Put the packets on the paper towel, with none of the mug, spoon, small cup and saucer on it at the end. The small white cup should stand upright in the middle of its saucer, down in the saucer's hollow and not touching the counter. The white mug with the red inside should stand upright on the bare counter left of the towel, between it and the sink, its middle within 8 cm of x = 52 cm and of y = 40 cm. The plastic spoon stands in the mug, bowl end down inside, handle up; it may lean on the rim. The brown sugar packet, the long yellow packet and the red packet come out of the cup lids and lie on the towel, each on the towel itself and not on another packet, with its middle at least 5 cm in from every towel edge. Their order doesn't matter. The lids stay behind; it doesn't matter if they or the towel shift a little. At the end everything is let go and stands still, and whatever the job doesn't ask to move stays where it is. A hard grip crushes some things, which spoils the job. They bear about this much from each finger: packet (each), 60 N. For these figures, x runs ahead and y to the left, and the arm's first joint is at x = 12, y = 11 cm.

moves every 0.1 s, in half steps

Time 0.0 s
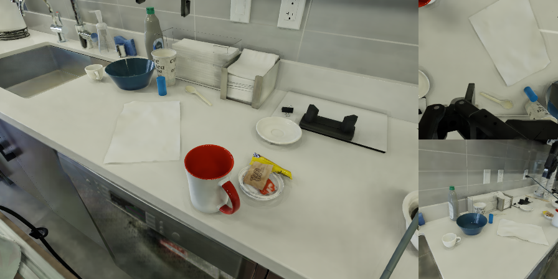C539 R482522369490598515409485540088e401442278

R506520483498500499460
R509538465497502497460
R518558447495502496460
R522568435494502494466
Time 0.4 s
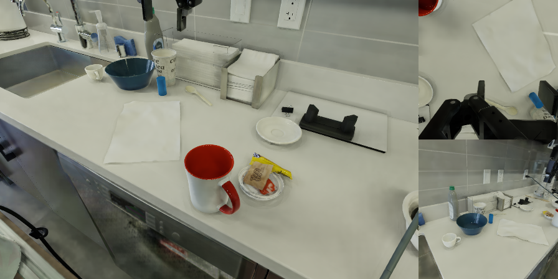C539 R483528365490599512410486542062e401442278

R522570429494500492475
R515550448496498492484
R513548448498498493494
R514550446498498493500
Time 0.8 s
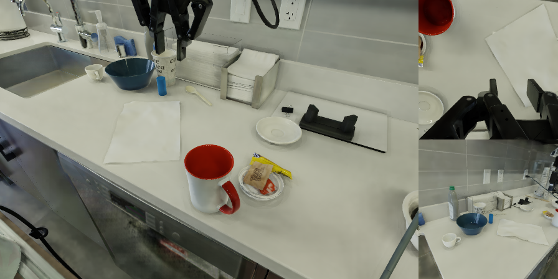C539 R486537357492599509410489543042e401443277

R519558437497498491500
R515546448498498493500
R513550448498498493500
R515552444496498492500
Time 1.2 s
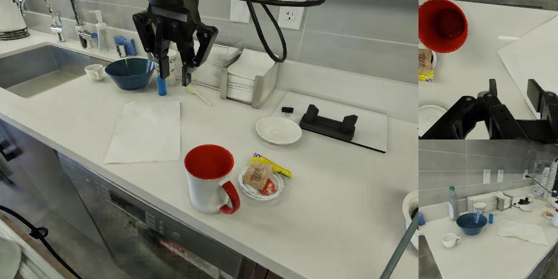C539 R488546349494600506411492544042e400443276

R519560437497500491500
R515548450496498492500
R515548450496498492500
R515546454496498492500
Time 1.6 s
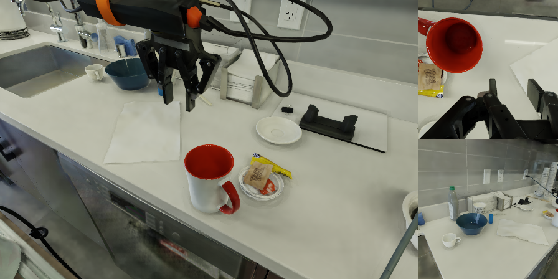C539 R490553341496600504411495545042e400443276

R517546455496498492500
R518544458497498495500
R516538463
R516532470497498495500
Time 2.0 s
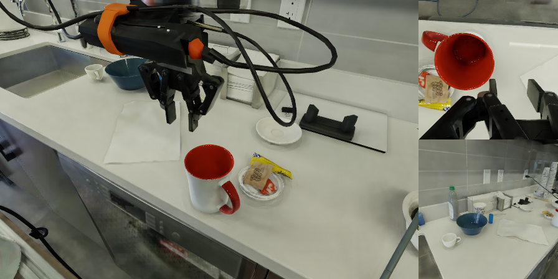C539 R491560335498600502411497546042e401443277

R515526475
R513520481
R512518483
R513516481
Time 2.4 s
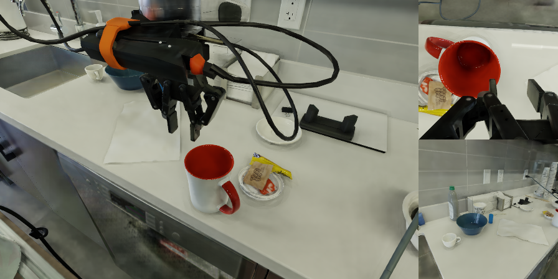C539 R492563333498600501411498546042e401442277

R513518481497498497500
R513516481
R513512487
R511508491
